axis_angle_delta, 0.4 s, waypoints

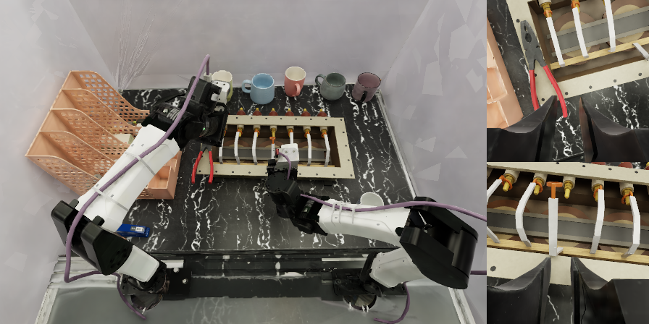R 310 -57 141, 97 4 -25, 5 -100 4, 22. L 343 125 249, 62 -19 -76, -29 -96 0, 22. Camera -94 31 847, 51 2 -86, 1 -100 -2

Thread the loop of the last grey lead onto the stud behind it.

right position: 1.8 1.1 0.2; rotation: 0.22 -0.97 -0.13 8.0; gripper: 2.2
left position: 0.0 0.0 0.0; rotation: 0.56 -0.08 -0.82 0.1; gripper: 2.3
